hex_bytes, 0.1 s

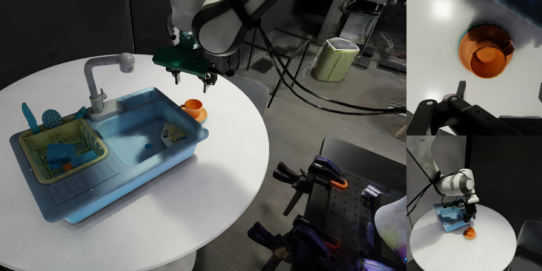R 3 408 638, 6 97 23, -94 -2 34, 84. Camera 520, 7 69 72, 100 -10 0

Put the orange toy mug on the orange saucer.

800800800800800800018
